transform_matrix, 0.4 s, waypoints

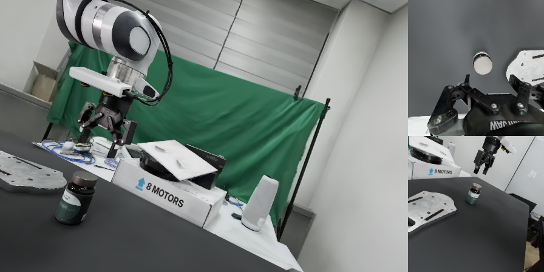R 593 -16 179, -1 0 -100, 5 100 0, 88. Camera 82 -362 327, 98 21 -2, 20 -90 38
matrix: -0.999 0.051 -0.008 0.593 0.051 0.999 0.004 -0.016 0.009 0.003 -1.000 0.179; gripper: 0.088

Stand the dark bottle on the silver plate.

matrix: -0.999 0.038 0.000 0.586 0.038 0.999 -0.002 -0.024 0.000 -0.002 -1.000 0.090
